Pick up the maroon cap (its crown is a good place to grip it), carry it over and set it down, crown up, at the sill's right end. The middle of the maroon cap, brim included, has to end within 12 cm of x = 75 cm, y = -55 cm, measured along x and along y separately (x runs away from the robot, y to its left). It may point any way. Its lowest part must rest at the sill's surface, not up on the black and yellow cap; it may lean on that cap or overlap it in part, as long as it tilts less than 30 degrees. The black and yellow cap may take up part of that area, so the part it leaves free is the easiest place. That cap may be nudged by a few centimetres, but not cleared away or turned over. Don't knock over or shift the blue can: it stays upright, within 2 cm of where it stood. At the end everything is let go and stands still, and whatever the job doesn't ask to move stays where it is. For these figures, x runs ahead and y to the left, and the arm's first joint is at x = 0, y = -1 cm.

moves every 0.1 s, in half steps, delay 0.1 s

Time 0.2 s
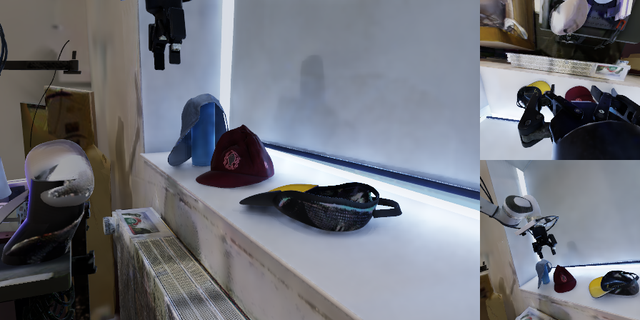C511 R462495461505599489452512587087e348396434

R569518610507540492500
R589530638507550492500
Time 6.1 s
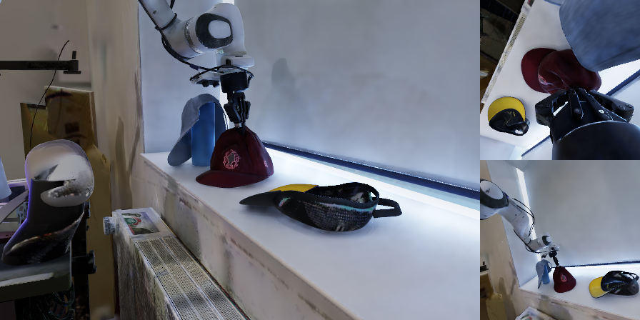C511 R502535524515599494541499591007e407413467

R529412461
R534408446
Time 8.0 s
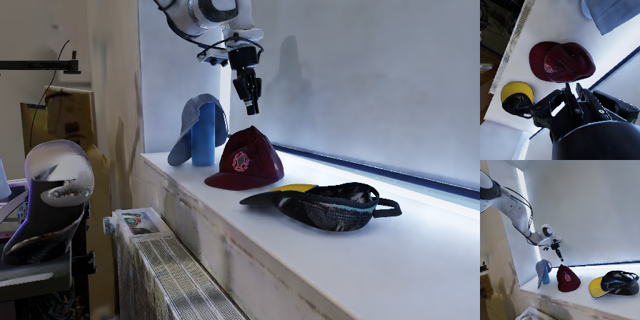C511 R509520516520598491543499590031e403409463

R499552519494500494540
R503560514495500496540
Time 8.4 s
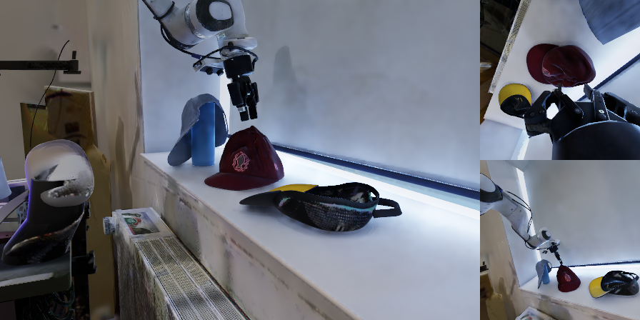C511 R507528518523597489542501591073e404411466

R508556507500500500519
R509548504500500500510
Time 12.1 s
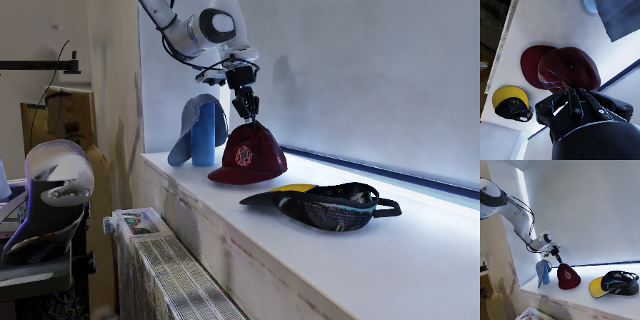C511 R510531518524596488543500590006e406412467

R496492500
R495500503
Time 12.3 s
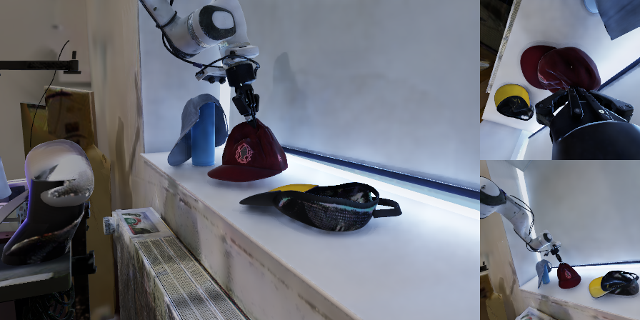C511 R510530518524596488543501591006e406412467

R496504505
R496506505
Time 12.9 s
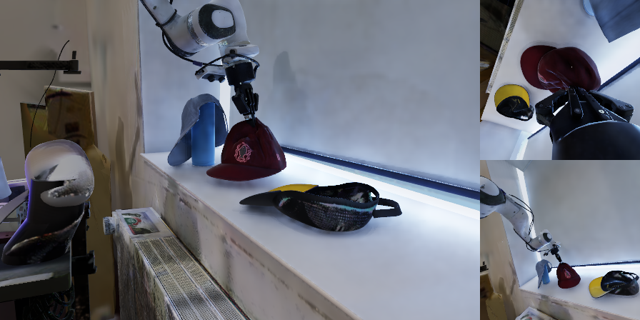C511 R509530518523597489542500591006e406412466

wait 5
R507482492
R510462481
R525434447
R538408417
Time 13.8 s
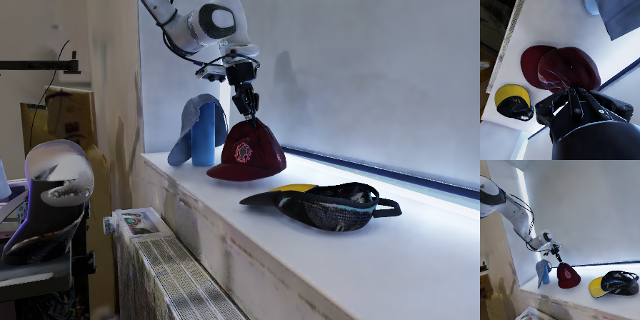C511 R510528516523597489542500591006e405411465

R550404380497502499494
R558410358
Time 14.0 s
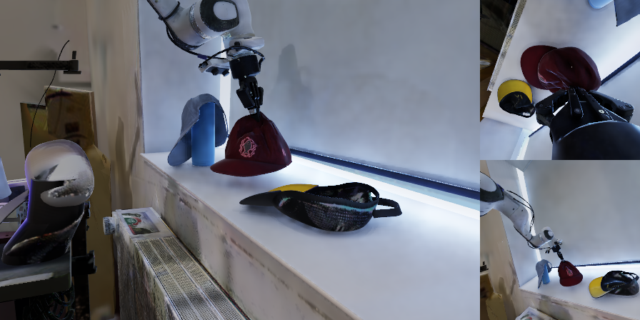C511 R514522509523597489542500591006e404409462

R560432345497504499494
R562450341497506499494
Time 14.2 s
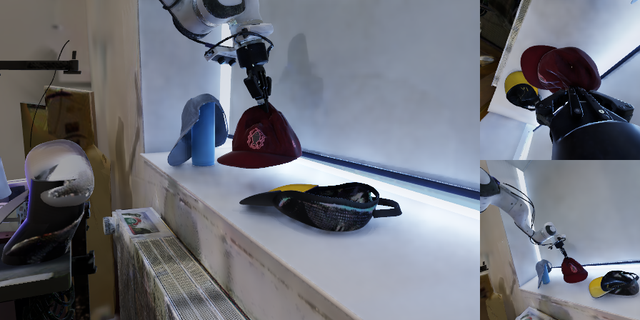C511 R521515494524596489544500590006e403407457

R562466341496506497494
R564474345496506497494
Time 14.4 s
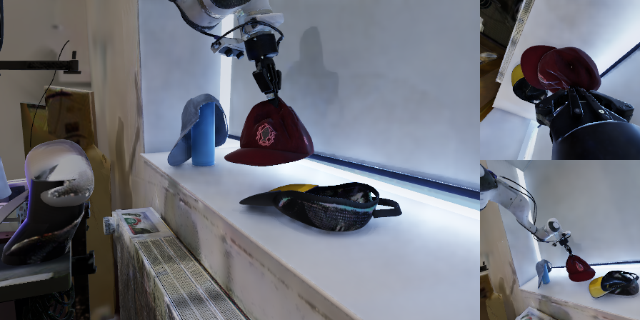C511 R524513484524596488545500589006e404407455

R568478347498506497494
R576480349498504497494
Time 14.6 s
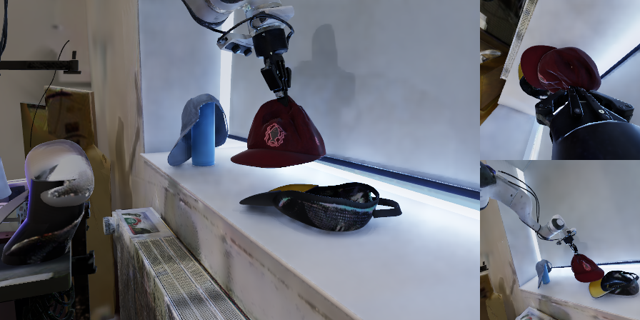C511 R528512472523596486547501589006e405407452

R583486350499504494494
R590494351499504494494
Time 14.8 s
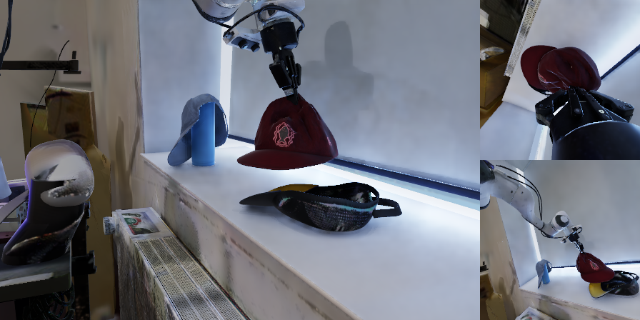C511 R532510459523596486548501588006e406407449

R598500351499504494494
R603502353496504493494
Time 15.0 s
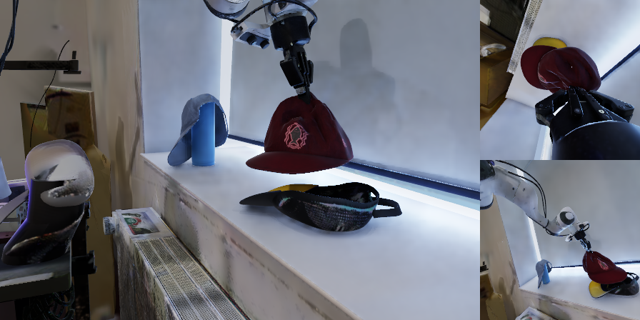C511 R539510444524596486549501587006e410409446

R609504351496504493494
R611504350496504493494
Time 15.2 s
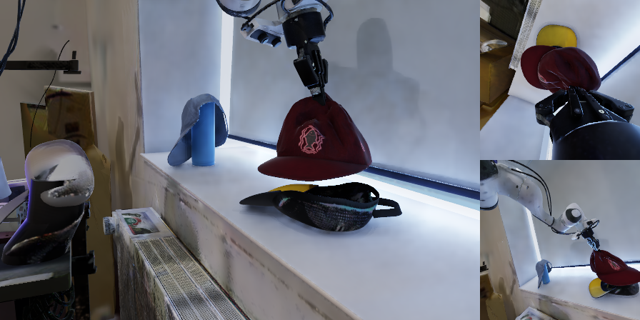C511 R543510436524596485550501586006e413412444

R612506352496504493494
R611508350497504495494
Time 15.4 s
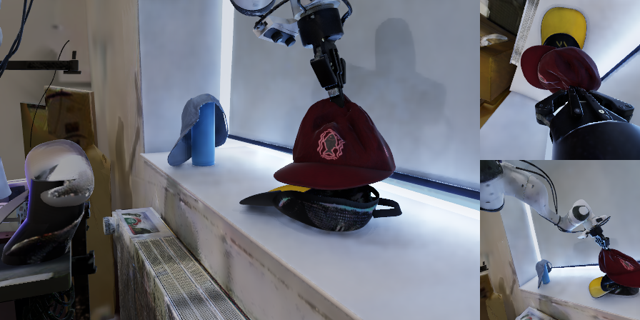C511 R549510424526595485552500586006e417415440

R608512354496502497494
R607514355496502497494
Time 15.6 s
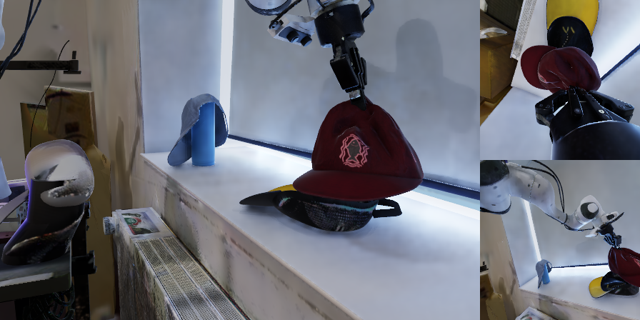C511 R555511412526595484553499585006e422421437

R603522369
R600528380
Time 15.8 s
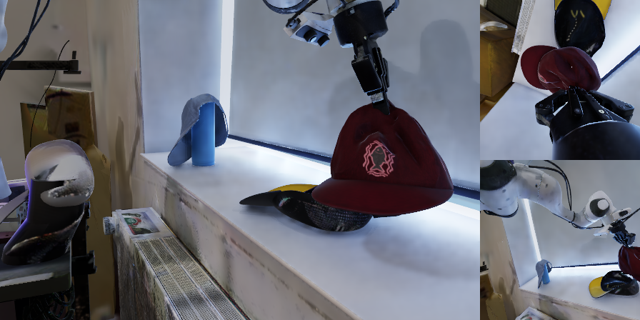C511 R561512401527595484553499585006e427427433

R588546404
R581560424
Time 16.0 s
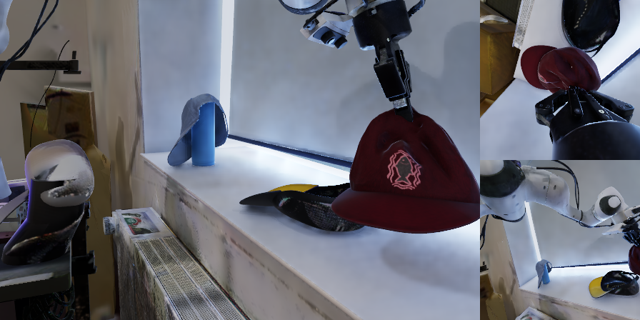C511 R566515392526595484554500584006e432434429

R567574451
R555582471
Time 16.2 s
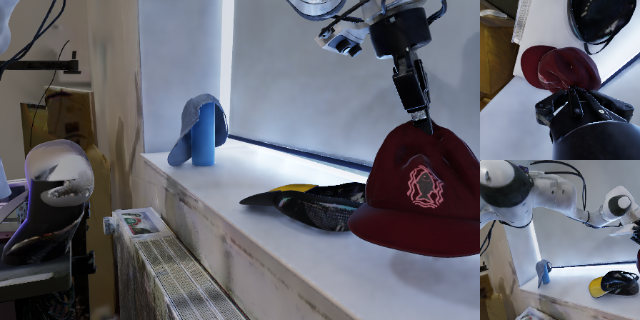C511 R569520387526595484554500584006e436442426

R542576488
R533566498
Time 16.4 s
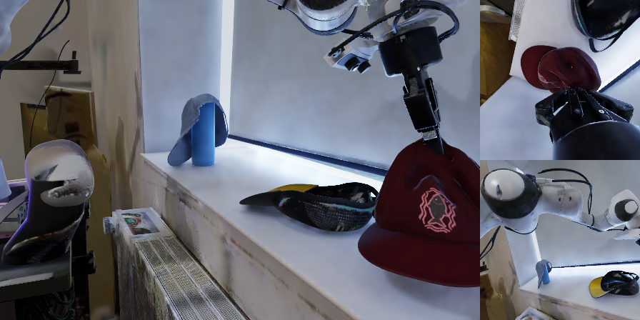C511 R571529385525595484553500584006e438450425

R528548500
R526534501
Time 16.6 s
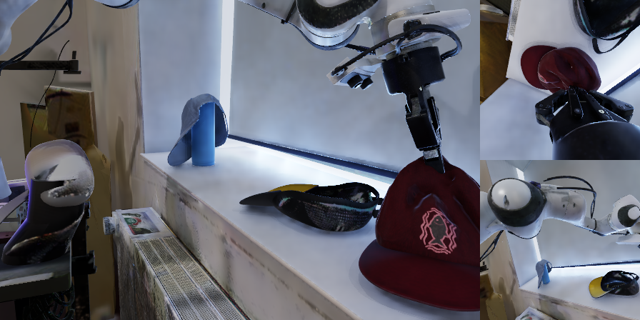C511 R572533385525596484553501585006e439453424

R523516501497500495494
R522504499496500493494
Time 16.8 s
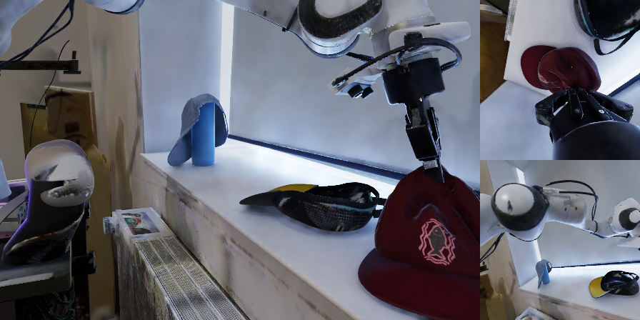C511 R572535386524596484553501585006e440454424

R521498500496500493494
R521498500497500495494
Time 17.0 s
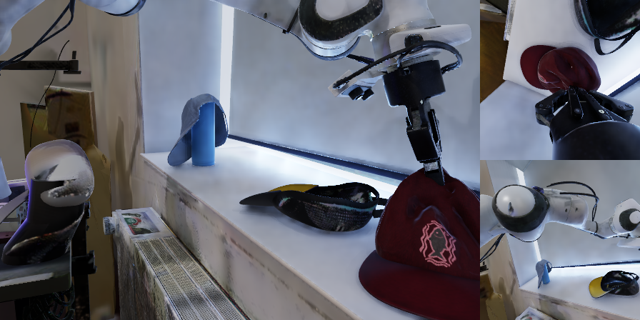C511 R572535385525596484553501585006e440455424

R519498501497500495494
R519498501497500495494
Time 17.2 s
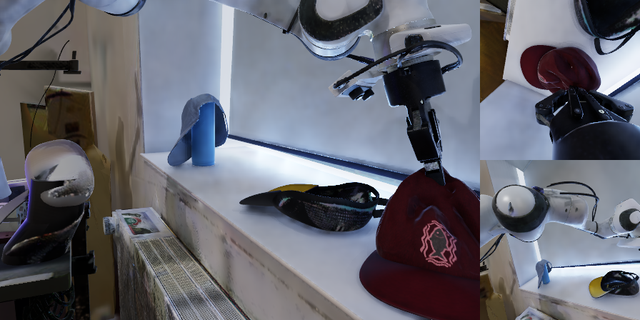C511 R573535385525595484553500585006e440455424

R516500500
R512500500
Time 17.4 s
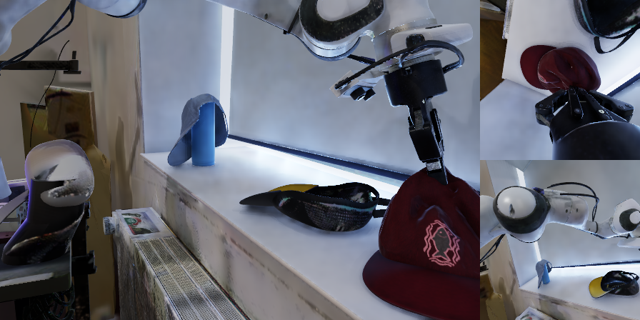C511 R574535385526595483553500585006e440456424

R507502501
R504502500
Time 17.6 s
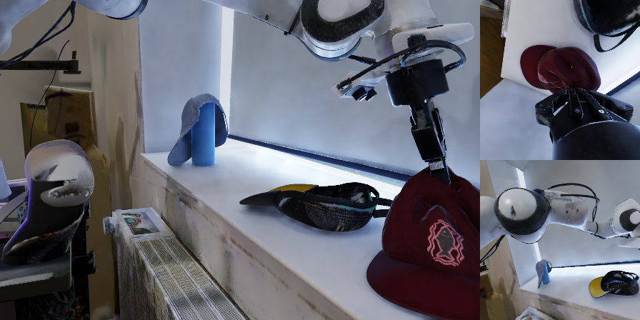C511 R574534385527595483553500585006e440457424

hold
hold
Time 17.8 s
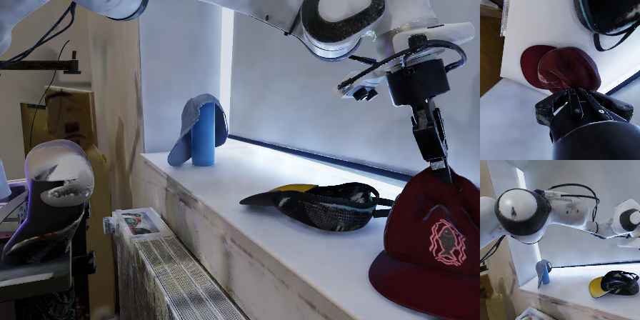C511 R575534385527595483553500585006e440457424

hold
hold
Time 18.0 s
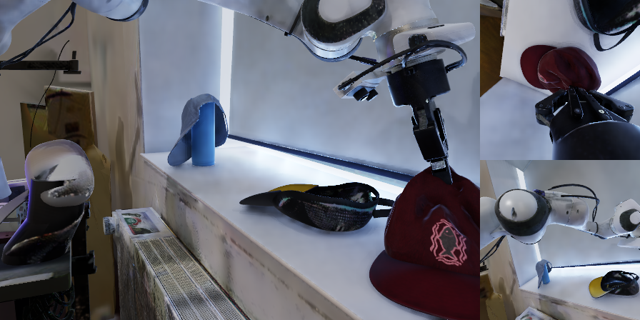C511 R575534386527595483553500585007e441457424

hold
hold
hold
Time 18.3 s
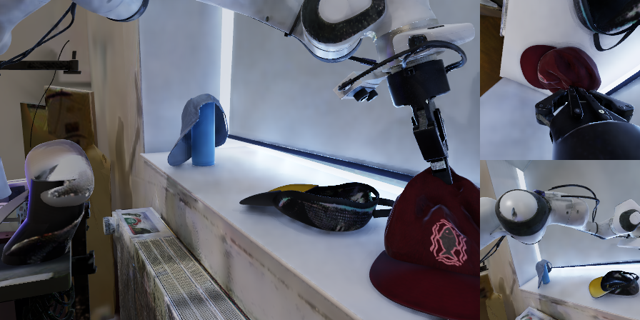C511 R575535386527595483553500585007e441457425

hold
hold
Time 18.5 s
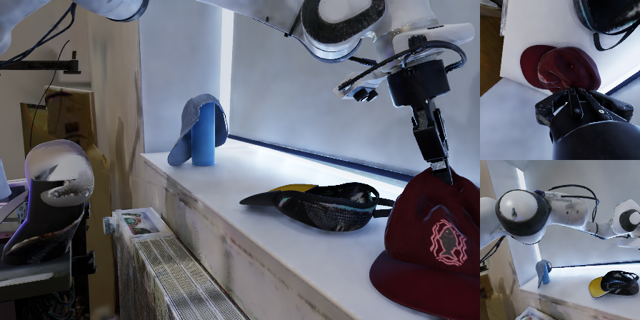C511 R575535386527595483553500585007e441457425

R497502499498500501526
R497502499498500501526
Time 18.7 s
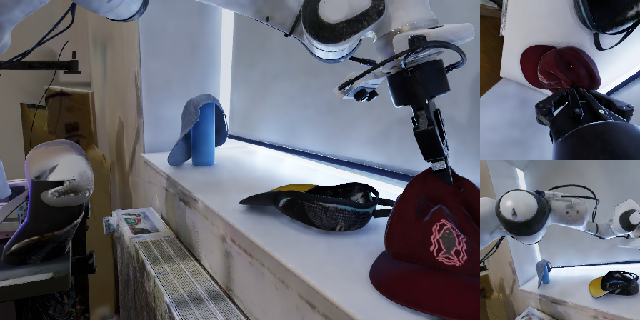C511 R575535386527595483553500585008e441457425

R497502499498500501525
R496496497498500501515
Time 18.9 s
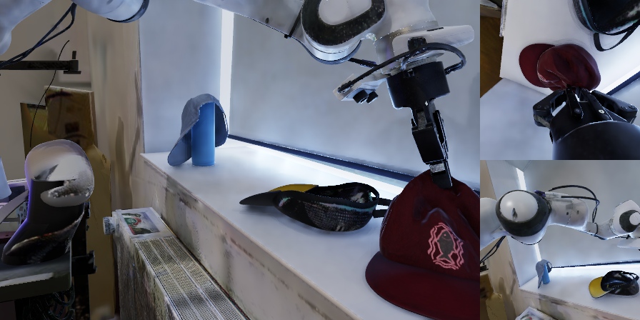C511 R575536386527595483553500585029e441458425

R496492497500498500506
R497492499
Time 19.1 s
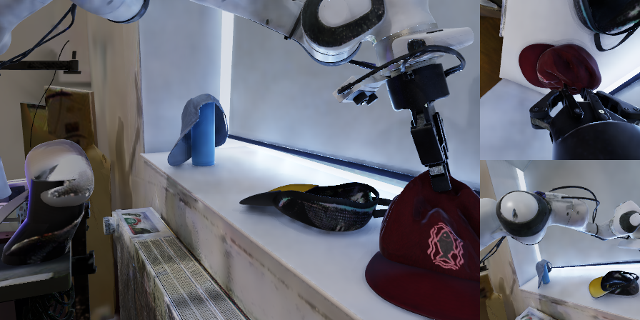C511 R575536386527595482553500585032e441458425

R497492499
R496492500
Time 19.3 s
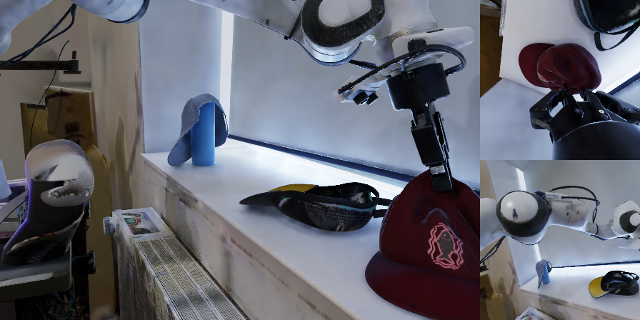C511 R575536385528594482553500585032e441458425

R496494500
R496494500
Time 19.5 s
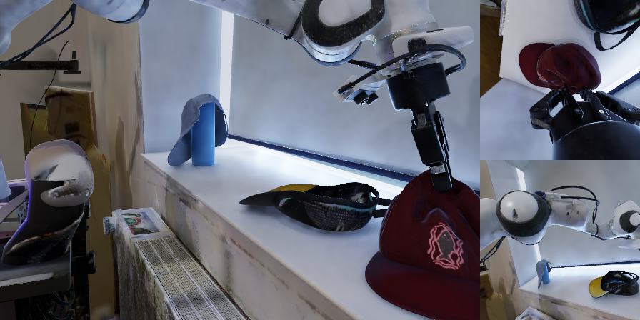C511 R575535385528594482553500585032e441457425

R496496500
R494498501
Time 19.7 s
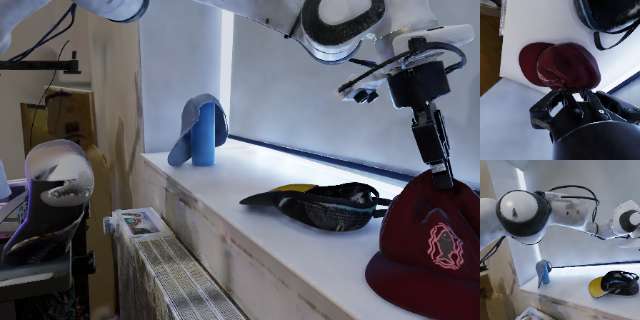C511 R575535385528594482553500585032e441457425

R489482504499498503540
R485462506501500502540
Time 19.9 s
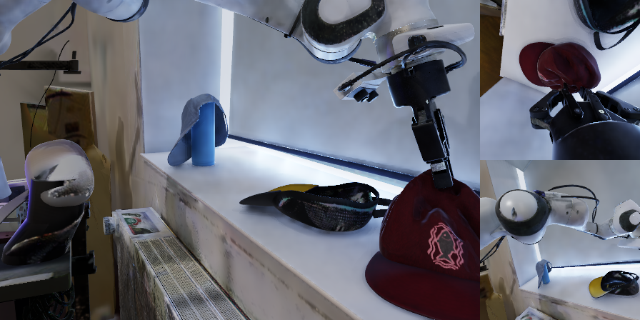C511 R575534385528594482553501585040e440456425

R480428514501500502540
R474400519501500502540
